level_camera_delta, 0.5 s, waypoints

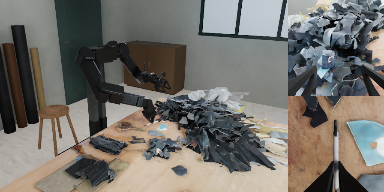R 56 802 1655, 22 96 16, 59 0 -81, 8. L 186 654 1945, 72 50 -48, -56 1 -83, 82. Camera 835, 0 34 94, 100 0 0

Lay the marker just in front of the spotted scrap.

R500519497499500502492 L500500500500500500501
